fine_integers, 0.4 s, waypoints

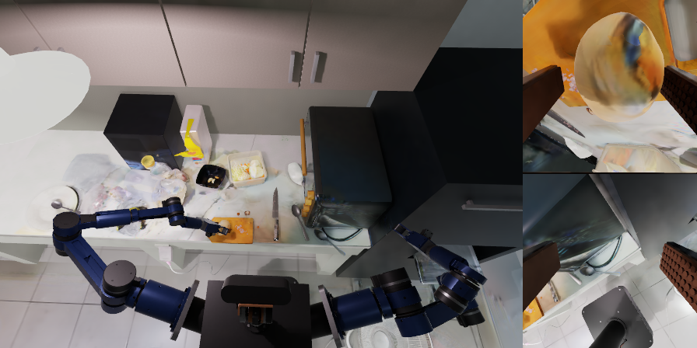R 236 -506 400, 56 -1 -83, -51 -79 -34, 75. L 368 194 42, 24 -43 -87, 47 83 -28, 74. Camera -99 -22 1343, 52 3 -86, 4 -100 -1
23598,-50622,40019,-26850,9307,-8341,7540,36778,19416,4156,6121,26709,-5404,7443

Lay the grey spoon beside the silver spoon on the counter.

23831,-50137,39138,-26554,10243,-7764,4432,36450,19920,5145,6114,26715,-5395,7540
